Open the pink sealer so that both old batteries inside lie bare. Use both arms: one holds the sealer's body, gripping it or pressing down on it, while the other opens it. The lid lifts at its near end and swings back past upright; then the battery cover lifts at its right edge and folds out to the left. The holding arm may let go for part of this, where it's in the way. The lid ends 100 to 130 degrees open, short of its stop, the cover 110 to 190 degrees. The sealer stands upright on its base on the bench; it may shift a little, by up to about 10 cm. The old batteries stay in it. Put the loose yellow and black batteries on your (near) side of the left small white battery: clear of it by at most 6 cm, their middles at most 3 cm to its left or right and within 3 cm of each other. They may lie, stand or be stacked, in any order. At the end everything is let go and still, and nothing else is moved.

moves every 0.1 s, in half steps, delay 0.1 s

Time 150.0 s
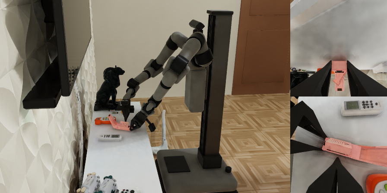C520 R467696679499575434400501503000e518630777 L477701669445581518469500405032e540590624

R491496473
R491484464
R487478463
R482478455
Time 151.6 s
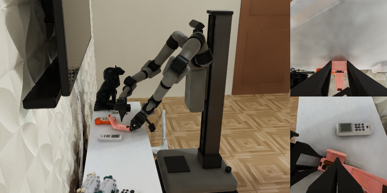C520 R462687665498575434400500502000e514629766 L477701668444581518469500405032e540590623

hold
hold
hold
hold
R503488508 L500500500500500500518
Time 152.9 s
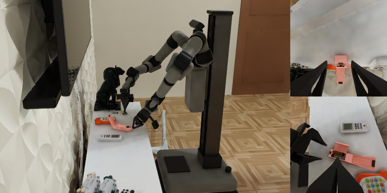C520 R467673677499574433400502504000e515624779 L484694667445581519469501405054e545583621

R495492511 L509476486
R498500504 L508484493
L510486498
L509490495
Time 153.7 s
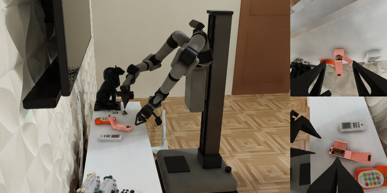C520 R467672678497575434400501505000e516622781 L486689665444581518470500405057e551578619

L507496499e513504491
hold
L504504500
hold
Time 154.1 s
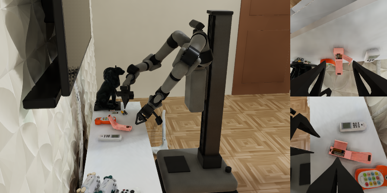C520 R467672678497575434400501505000e516622781 L487688665444581518469500405057e552578618

hold
hold
hold
hold
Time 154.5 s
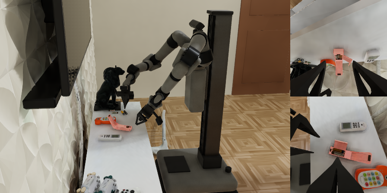C520 R467672678497575434400501505000e516622781 L487688664444581518469500405057e552578618

hold
hold
hold
hold
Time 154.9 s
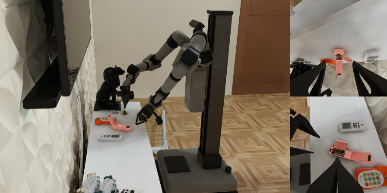C520 R467672678497575434400501505000e516622781 L487688665444581518469500405057e552578618

hold
hold
hold
hold
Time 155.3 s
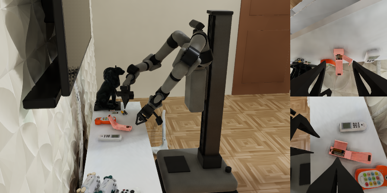C520 R467672678497575434400501505000e516622781 L487688665444581518469500405057e552578618

done
